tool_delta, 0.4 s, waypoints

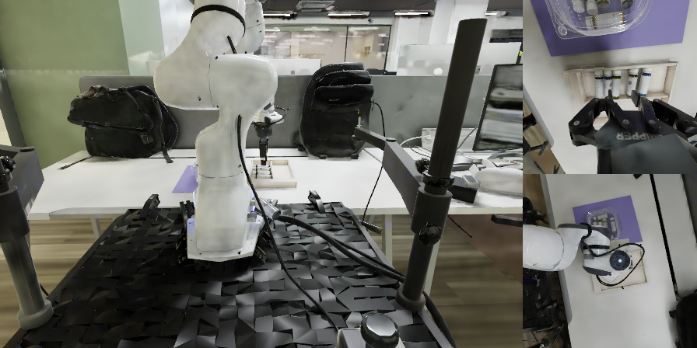R 11 376 1179, 0 100 0, 8 0 100, 48. Camera 443, 0 35 94, 100 0 0

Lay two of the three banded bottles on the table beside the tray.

R503487515500500500499
